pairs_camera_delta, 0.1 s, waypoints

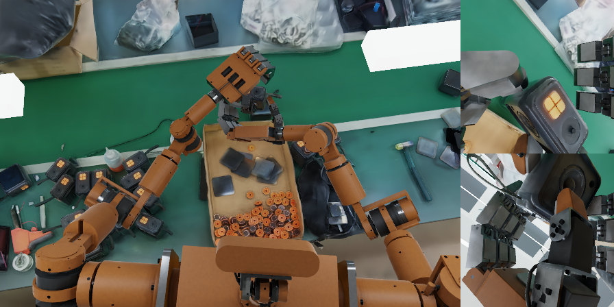R 94 -185 1336, 22 -96 15, 93 26 27, 67, tips -129 -42 141, -182 -132 127, -145 -151 129, -119 -175 118. L 75 -199 1326, 3 36 93, 0 -93 36, 77, tips -134 53 134, -171 141 127, -145 167 126, -119 193 115. Camera 1355, 1 -39 -92

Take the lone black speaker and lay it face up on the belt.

R: rotation rx=+0.2 ry=+0.1 rz=+0.6 grip=-1 thumb thumb_x=+0 thumb_y=+1 thumb_z=+1 index index_x=+0 index_y=+0 index_z=+0 middle middle_x=+0 middle_y=+0 middle_z=+0 ring ring_x=+0 ring_y=+0 ring_z=+0 | L: position x=-3 y=-9 z=-18 rotation rx=+0.5 ry=-0.2 rz=-0.2 grip=+1 middle middle_x=-1 middle_y=+1 middle_z=+0 ring ring_x=-1 ring_y=+1 ring_z=+0
